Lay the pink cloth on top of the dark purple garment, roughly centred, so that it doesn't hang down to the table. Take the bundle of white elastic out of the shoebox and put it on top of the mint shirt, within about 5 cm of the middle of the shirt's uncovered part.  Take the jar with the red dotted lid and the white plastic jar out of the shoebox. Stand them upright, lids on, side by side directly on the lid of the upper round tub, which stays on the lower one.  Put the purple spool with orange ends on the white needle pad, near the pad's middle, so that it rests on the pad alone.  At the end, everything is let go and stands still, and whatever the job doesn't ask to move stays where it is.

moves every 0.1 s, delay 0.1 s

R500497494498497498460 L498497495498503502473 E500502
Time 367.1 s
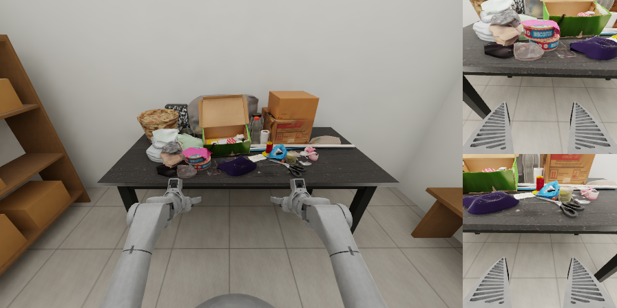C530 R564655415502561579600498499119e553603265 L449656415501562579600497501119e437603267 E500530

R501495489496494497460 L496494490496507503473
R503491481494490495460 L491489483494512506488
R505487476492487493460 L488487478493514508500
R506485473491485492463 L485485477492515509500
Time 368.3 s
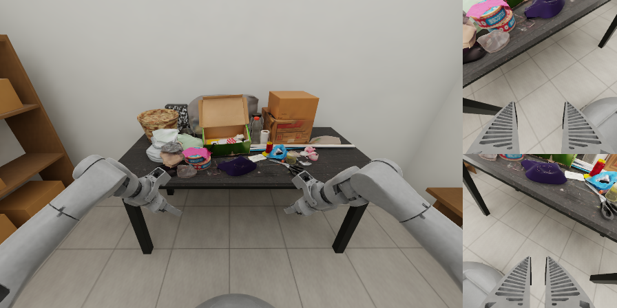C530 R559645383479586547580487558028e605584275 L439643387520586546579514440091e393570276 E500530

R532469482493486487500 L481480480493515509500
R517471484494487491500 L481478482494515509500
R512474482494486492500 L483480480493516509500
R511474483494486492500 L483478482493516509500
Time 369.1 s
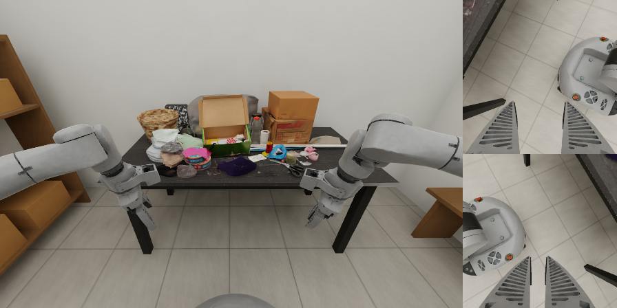C530 R569632360490598515545491589028e624549287 L429634365513598513539507408091e383536282 E500530

R502477486495487495500 L487473492497513507500
R500480493497491496500 L492480496498510505500
R500485495498493497500 L493486495498508504500
R500489493498493497500 L494483497499507503500
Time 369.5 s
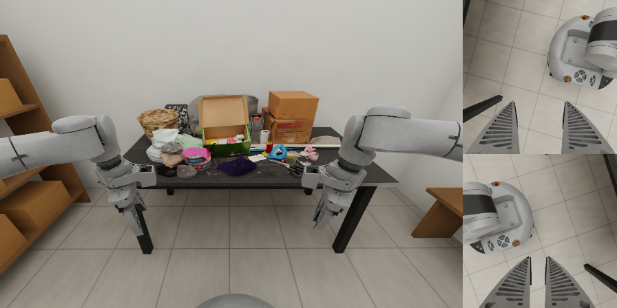C530 R570627354494600507532495595028e624541289 L425630360507600506525504403091e383527284 E500530

R500490493498493497500e501479504 L496482499499507503500
R500491495498494498500e500479505 L498484501500506502500
R499486504501496499500 L499483505501504501500
R500492502 L499491501500503501500
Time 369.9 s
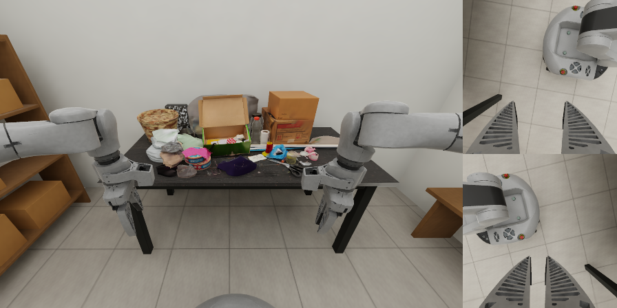C530 R571624350497600503524498597028e624535291 L422626356503600501516501401091e383519285 E500530

R500496498499498499500 L500492502500503501500
R501497497498497498500e499485504 L500494499500503501500
R500496498499497498500e499482504 L500493499500503501500
R499490505501497499500 L499495497499503501500
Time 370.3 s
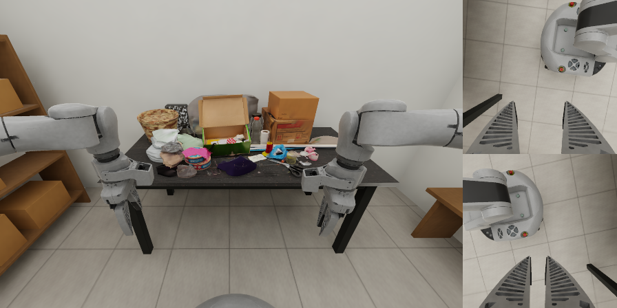C530 R571624348500600500520501598028e624532291 L421625355501600500512500401091e383515286 E500530

R500493502 L500494499
R500497500 L501494502
Re500493500 L501498500
Re500494500 L502500498
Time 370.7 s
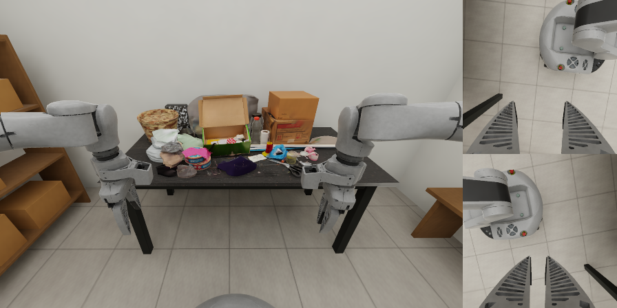C530 R571623347500600499519501598028e624529292 L421623356500600501511501401091e383514286 E500530

R500497504 L502500498
R500498503 L501500498
R500499502
hold
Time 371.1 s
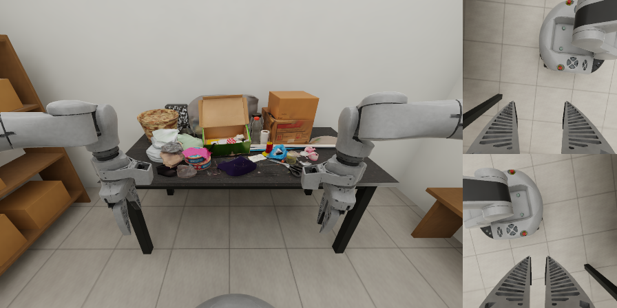C530 R571622348500600500519500598028e624528292 L421623355500600500511500401091e383513286 E500530

hold
B505499500
B510498500
B515497500
B519496500
B521495500
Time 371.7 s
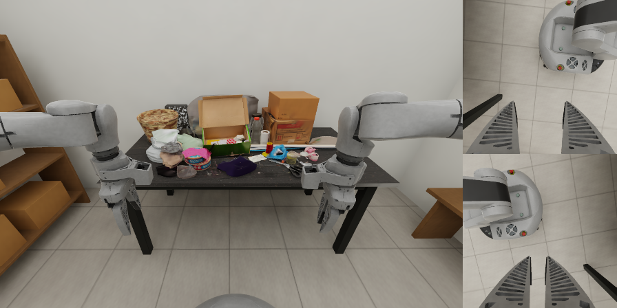C530 R572623347500600500519500598028e625529291 L422624354500600500511500401091e385515284 E500530

B521494500
B522494500
B522494500
B522494500
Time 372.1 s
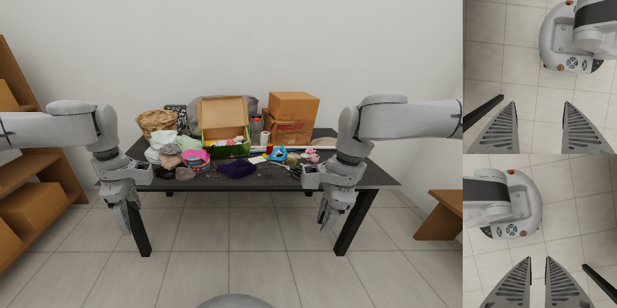C530 R568625348500600500518500598028e621531292 L418626354500600500511500401091e381516284 E500530

B522494500
B522494500
B522494500
B522494500
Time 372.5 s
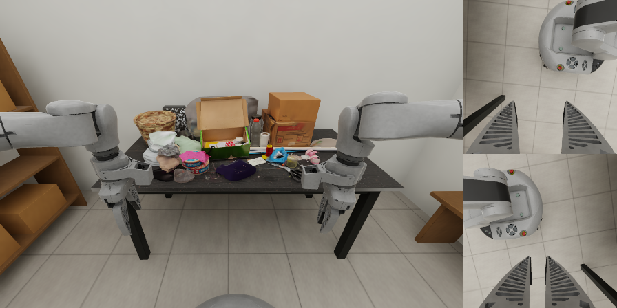C530 R572624348500600500518500598028e625530292 L422625354500600500511500401091e385515284 E500530

B522495500
B522495500
B522495500
B521494500
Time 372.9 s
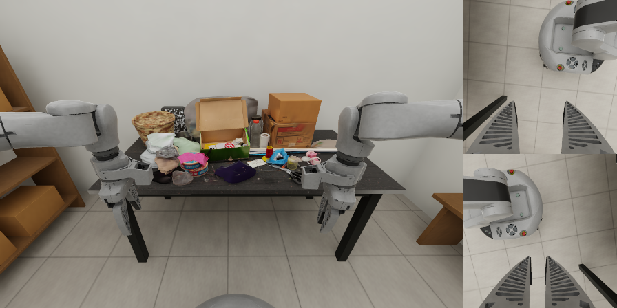C530 R569627350500600500518500598028e622534295 L419629356500600500512500401091e382519286 E500530

B521494500
B521494500
B522494500
B522494500
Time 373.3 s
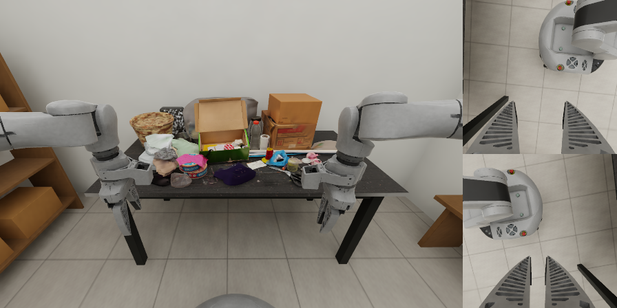C530 R572624348500600500517500599028e626530293 L422625352500600500513500401091e386515281 E500530

B522494500
B522494500
B522494500
B522494500
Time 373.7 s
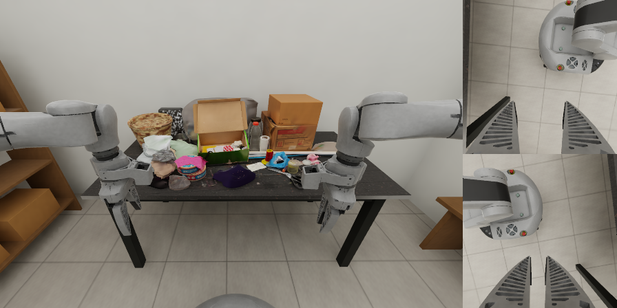C530 R570621351500600500518500598028e624527295 L421622357500600500511500401091e383512288 E500530

B522494500
B522494500
B522494500
B522494500
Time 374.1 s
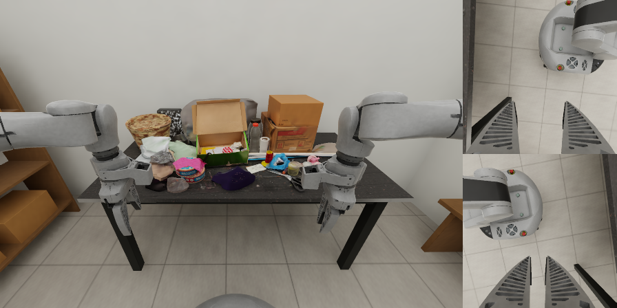C530 R571624346500600500519500598028e624530290 L421625353500600500511500401091e383516283 E500530

B522494500
B522494500
B522494500
B522494500
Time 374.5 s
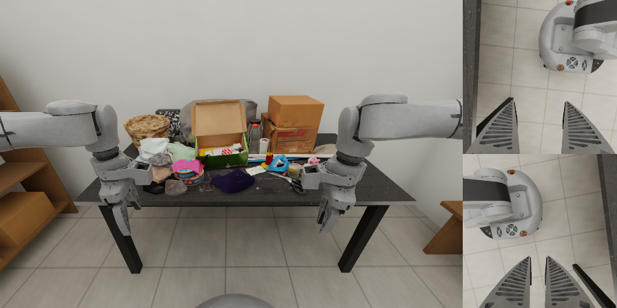C530 R572623347500600500518500598028e626530292 L422625353500600500511500401091e385515283 E500530

B522494500
B522494500
B522495500
B522495500
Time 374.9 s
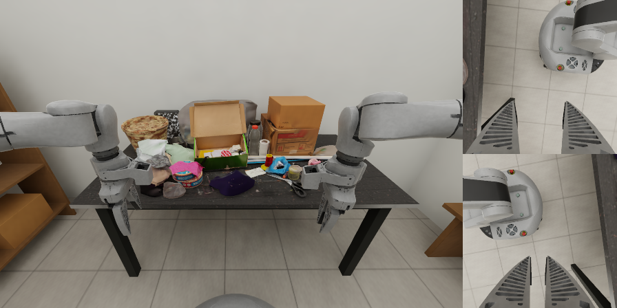C531 R574623350500600500518500598028e628529295 L425624356500600500512500401091e387514286 E500530

B522495500
B522494500
B521494500
B521494500
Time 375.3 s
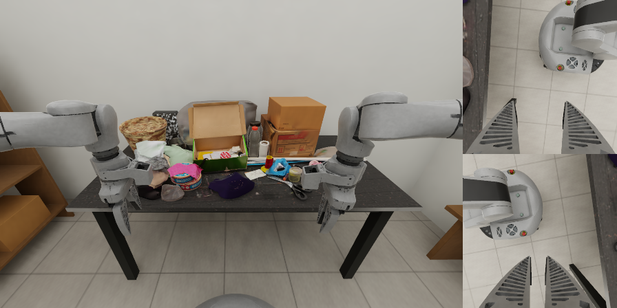C530 R571621348500600500518500598028e624528293 L421622354500600500511500401091e384513284 E500530

B521494500
B522494500
B522494500
B522494500
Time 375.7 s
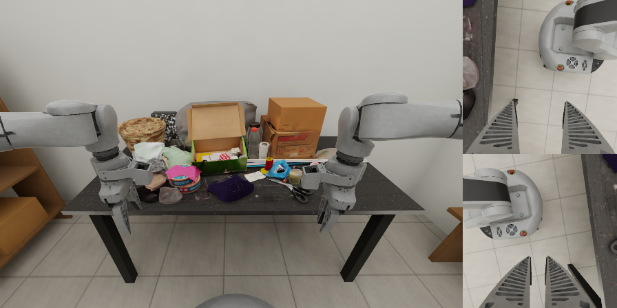C531 R576624343500600500518500598028e629530288 L426625349500600500511500401091e389515279 E500530

B522494500
B522494500
B522494500
B522494500
